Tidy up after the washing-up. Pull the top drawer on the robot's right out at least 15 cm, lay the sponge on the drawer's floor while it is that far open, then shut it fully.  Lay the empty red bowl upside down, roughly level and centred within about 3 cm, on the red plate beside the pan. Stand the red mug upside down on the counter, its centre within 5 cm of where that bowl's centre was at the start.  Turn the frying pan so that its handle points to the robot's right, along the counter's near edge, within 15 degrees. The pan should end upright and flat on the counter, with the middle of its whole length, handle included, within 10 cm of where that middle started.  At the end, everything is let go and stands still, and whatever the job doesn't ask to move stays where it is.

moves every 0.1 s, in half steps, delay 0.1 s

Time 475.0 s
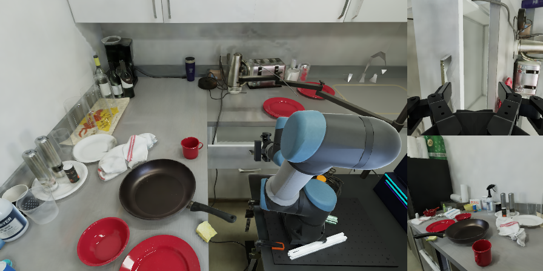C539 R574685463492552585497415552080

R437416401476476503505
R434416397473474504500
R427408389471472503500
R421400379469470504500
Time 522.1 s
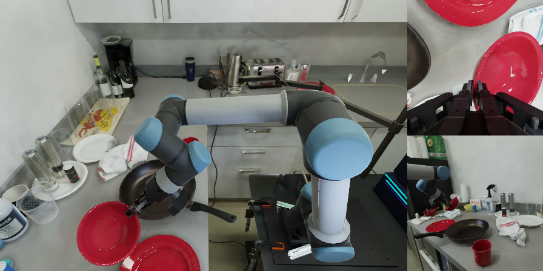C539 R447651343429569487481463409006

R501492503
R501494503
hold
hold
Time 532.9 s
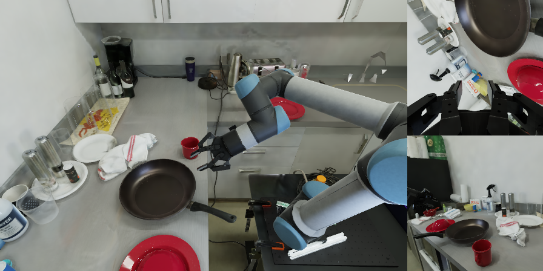C539 R494633379414550489547569446038

R454584699449546516500
R471600727441550521500
R495616746437552525500
R504596699450542521500
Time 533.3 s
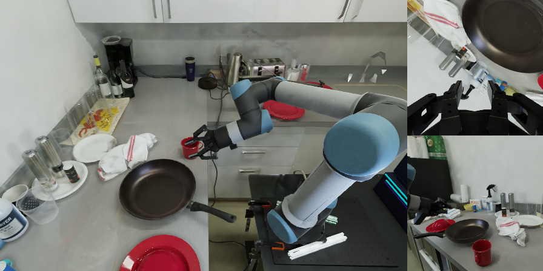C539 R487645409409541499526555421038

R527614722443546526500
R553626729439546529500
R551602683451538524500
R572614689447538528500
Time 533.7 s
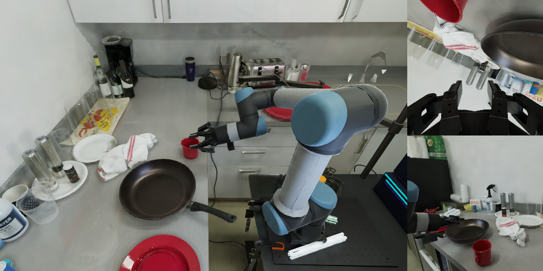C539 R489656433406532507507539408038

R592618682446538530500
R608624677445538532500
R615620660447536531500
R606606628454530528500
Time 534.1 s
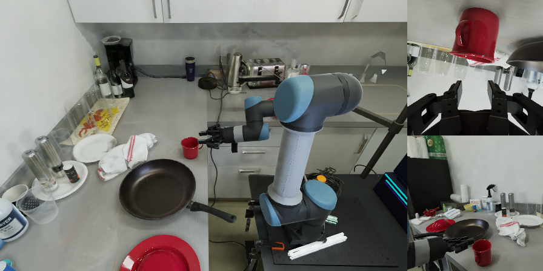C539 R500671458404522517486515402038

R586582590465522520500
R559554556477514513500
R536534530486508509500
R519518515493504505500
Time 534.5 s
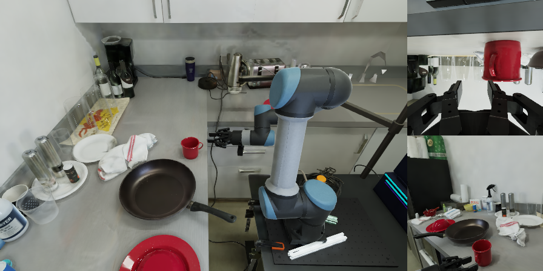C539 R510680469404517523476501403038

R511510506
R506506501
R504506497
R504504497
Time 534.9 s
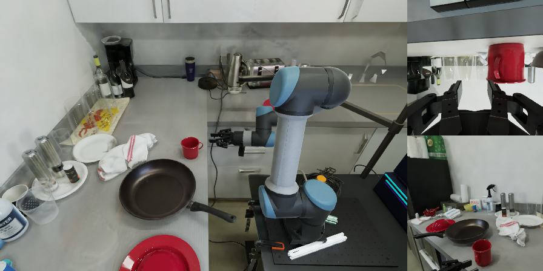C539 R511681470404516524476499403038

R501504498
hold
hold
hold
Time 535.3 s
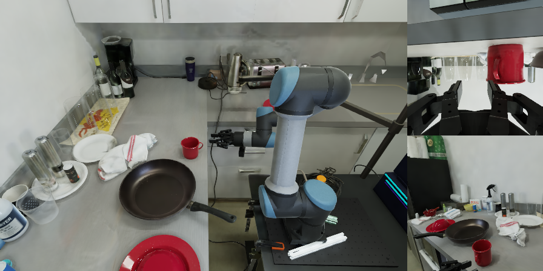C539 R511682469404516524476498403038

hold
R498500499499492506500
R499500497500482513500
R497500496500472521500
R495502497501466523500
R496502498502470522500
R496502498502468522500
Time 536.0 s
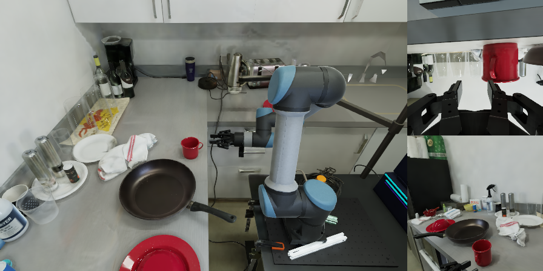C539 R510682468401509514485497401038

R496502498501468523500
R496500498500468521500
R496500498500466521500
R496502498500464521500
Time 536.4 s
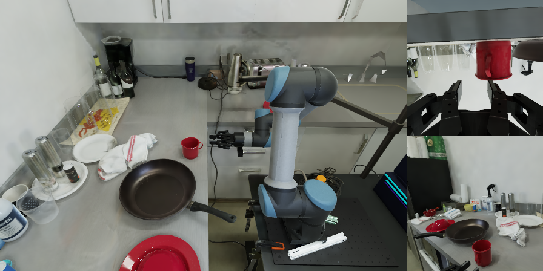C539 R510682468400499500500496400038

R495502497501466519500
R495502497500464521500
R496502495500462521500
R496502495501466519500
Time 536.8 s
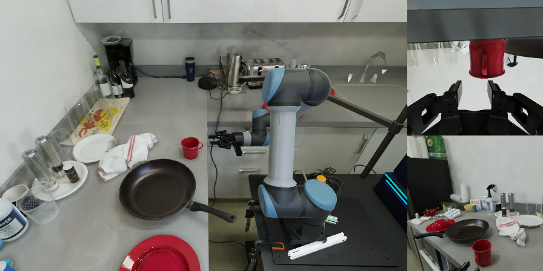C539 R509683468402491485515497401038

R496502495500464521500
R496502495500460521500
R495502497500466518500
R496500498500474513500
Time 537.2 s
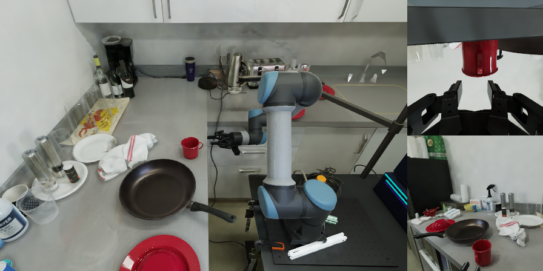C539 R509683467406483470530499405038

R498500499500484509500
R498500499500492504500
hold
hold
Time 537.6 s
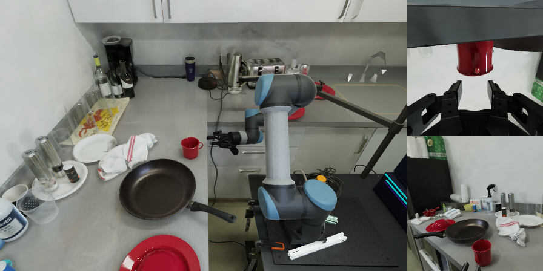C539 R509683467409479464536499407038

hold
hold
hold
hold
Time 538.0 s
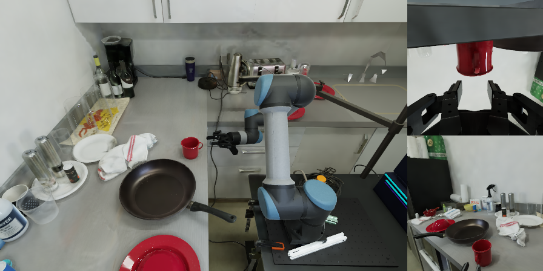C539 R509683467409479464537500407038

hold
R494502499
R478506491499506502500
R457514482499510502500
R441524471500514500500
R434530467500514500500
R442530469501512498500
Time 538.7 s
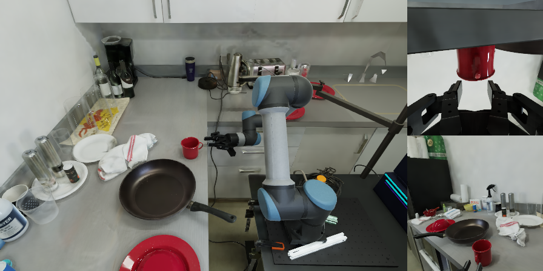C539 R503685465408478468533500406038

R458522476501508498500
R474516484
R487510491
R494506494
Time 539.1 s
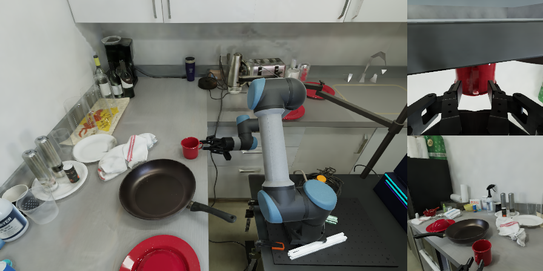C539 R499687462407479471530500405038

R496504498
hold
hold
hold
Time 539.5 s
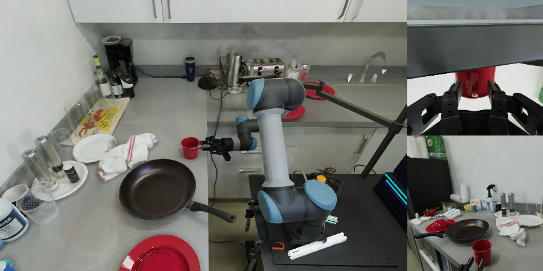C539 R498687462407479471530500405038

hold
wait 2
R500498500500500500462
R500498500500500500462
R500498500500500500462
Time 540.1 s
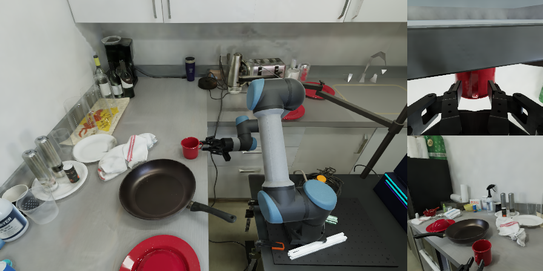C539 R498688462407479471530500405038

hold
R500500500500500500475
R500500500500500500489
R500500500500500500491
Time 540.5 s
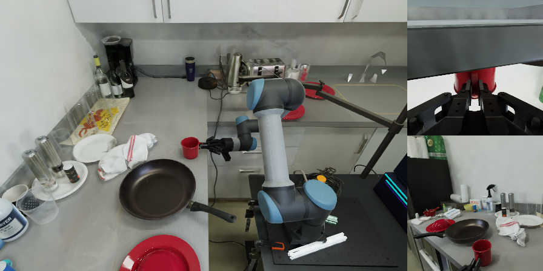C539 R498688462407479471530500405009

R500500500500500500491
R500500500500500500491
R500500500
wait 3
R500486500
R500472500
R500430500
R500394500
R486384475510504494491
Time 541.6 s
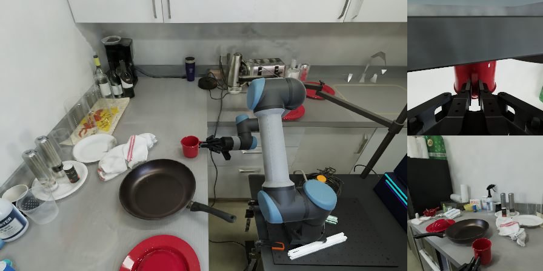C539 R498684462407479471530500405009

R472386451520508488491
R454388419533512481491
R442392395543514475491
R433390379549512472491
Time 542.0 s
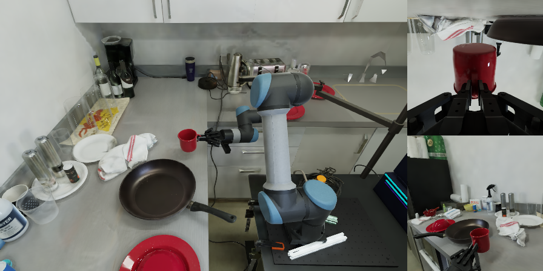C539 R494669456405487473527507404009

R448416402539510478491
R446416397542506477491
R443414393544502476491
R437404383550500474491
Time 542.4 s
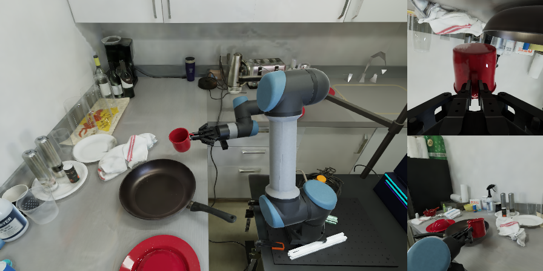C539 R488659445403500476524519405009

R433398374555496473491
R449418400545494479491
R447416400547492480491
R445414399549488480491
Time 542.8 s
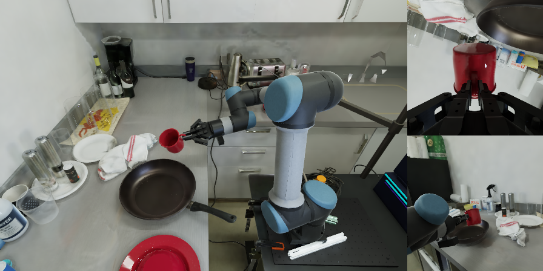C539 R480648430404517476528537411009

R441406390554486479491
R435400382558482481491
R435396380560480480491
R436394378561478483491
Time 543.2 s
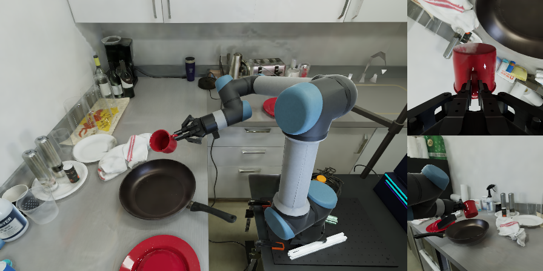C539 R472637417408530476538552423009

R435394380561476483491
R436394381562474485491
R436394381561472487491
R453418409548478491491
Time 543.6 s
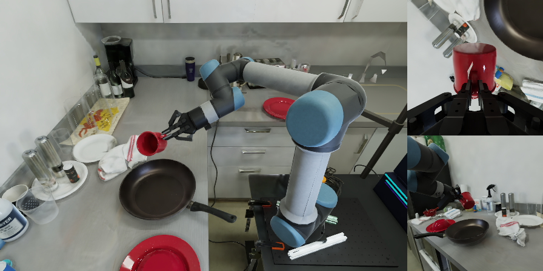C539 R464625402413543476549566443009

R467444438532484494491
R483468464520490497491
R491484482510496498491
R495492493
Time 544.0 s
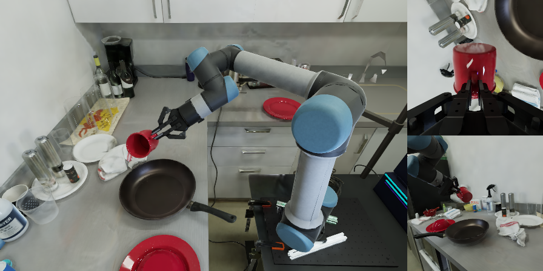C539 R461619395416549476554571455009

R496496498
hold
hold
hold
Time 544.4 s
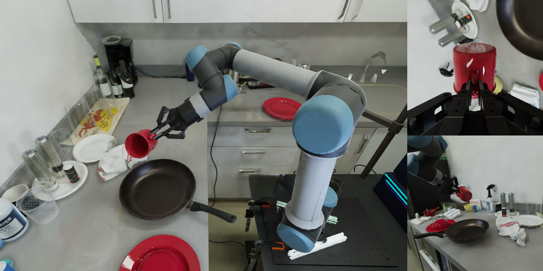C539 R460618394416549477554572456009

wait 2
R497504501
R491512500505498498491
R480526499514498496491
R466544496523496494491
R451560494536494492491
R438576490547490489491
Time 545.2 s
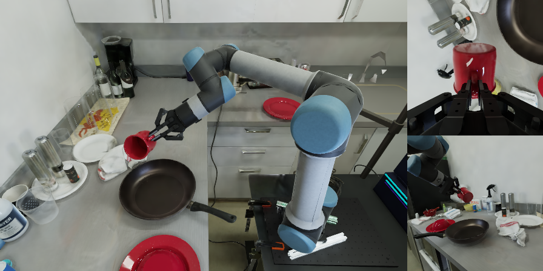C539 R457622394417552479556573461009

R424590485557488487491
R412602478567486485491
R402610471574484485491
R396614461583482485491
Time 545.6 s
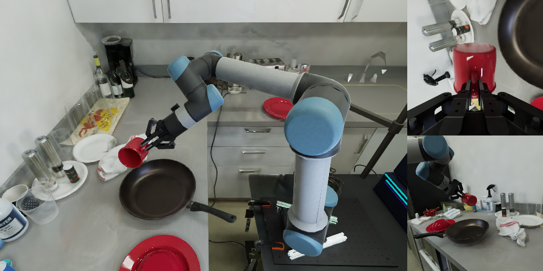C539 R449631393421559487561577479009

R391616449587482485491
R391614436592480485491
R393610421596480485491
R398604406599480484491
